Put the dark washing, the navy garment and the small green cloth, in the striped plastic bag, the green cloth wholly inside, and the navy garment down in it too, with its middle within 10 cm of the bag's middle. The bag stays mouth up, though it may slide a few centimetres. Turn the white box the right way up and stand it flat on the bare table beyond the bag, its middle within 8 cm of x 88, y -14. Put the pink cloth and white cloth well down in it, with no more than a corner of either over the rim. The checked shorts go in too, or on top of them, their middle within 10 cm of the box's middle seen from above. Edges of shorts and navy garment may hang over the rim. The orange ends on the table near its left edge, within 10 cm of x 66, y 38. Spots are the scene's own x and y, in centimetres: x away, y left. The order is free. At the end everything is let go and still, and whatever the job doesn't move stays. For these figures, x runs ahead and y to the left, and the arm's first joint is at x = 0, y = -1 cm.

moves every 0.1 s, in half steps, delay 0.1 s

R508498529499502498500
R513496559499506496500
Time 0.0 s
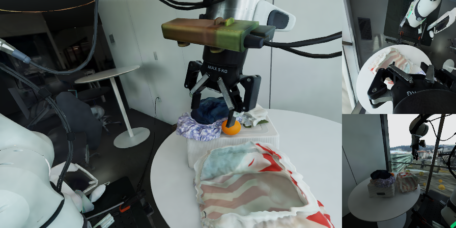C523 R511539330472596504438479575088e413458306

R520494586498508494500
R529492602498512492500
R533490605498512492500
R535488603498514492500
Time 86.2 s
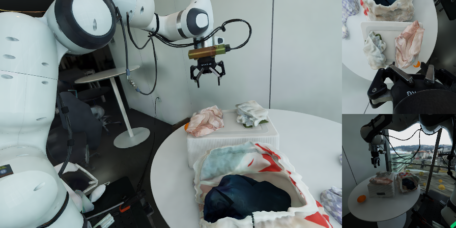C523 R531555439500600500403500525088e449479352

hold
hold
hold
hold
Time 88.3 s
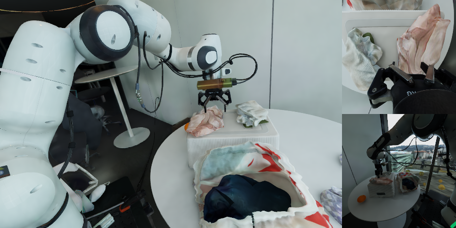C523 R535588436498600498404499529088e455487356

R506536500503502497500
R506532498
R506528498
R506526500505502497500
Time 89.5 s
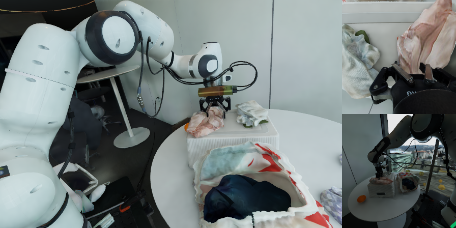C523 R536595437499600498404499529072e456489357

R503524497503502497460
R499526496501502498460
R499524496501502498460
R499524496501502498460
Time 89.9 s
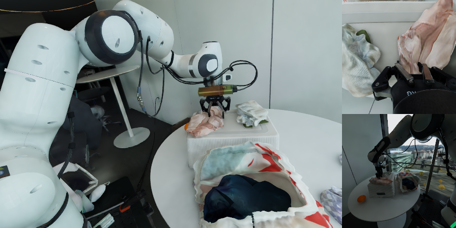C523 R536594437499600499404500529062e456489357

R499524496
R499524496
R499524496
R499524496
R499524496
R499524496
R499524496
R499524496
R499524496
R499524496
R499524496
R499524496
R499508496
R499492496
R499474496
R499458496
R502414493
R504374491
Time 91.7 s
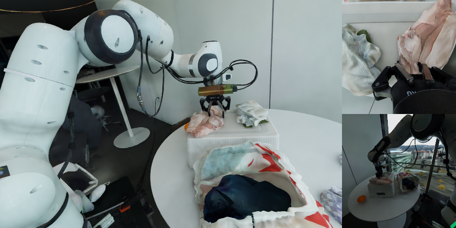C523 R536593437500600499404500529062e456488357

R508364483500520500490
R512370476500536500490
R519392470500548500490
R522412472501554502490
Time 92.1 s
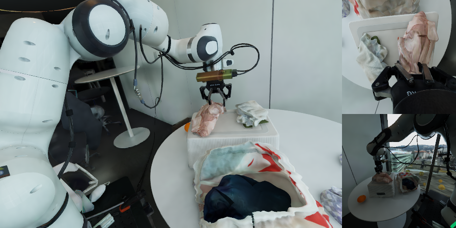C523 R539577435501600499408501538062e454484354

R524424473501556502490
R523430476503558503490
R523430477503558503490
R521428478503560503490
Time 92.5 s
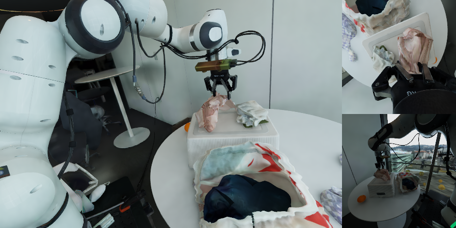C523 R544567430501600499422502562062e454482352

R515438486503546503490
R506450492503534503490
R498466501503520503490
R493476504503512503490
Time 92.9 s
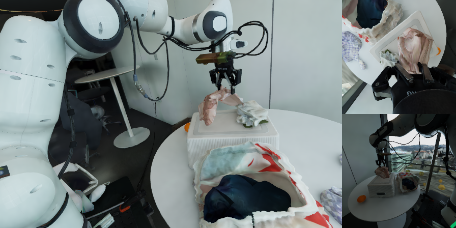C523 R548561427501600499437502578062e454482352

R491482504503506503490
R491484504
R491484504
R491484504
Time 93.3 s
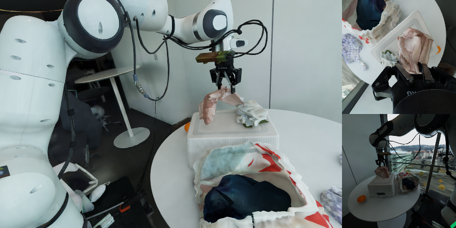C523 R548560427501600499440501580062e454482352

R493484504
R495488503
R496492501
R498496499
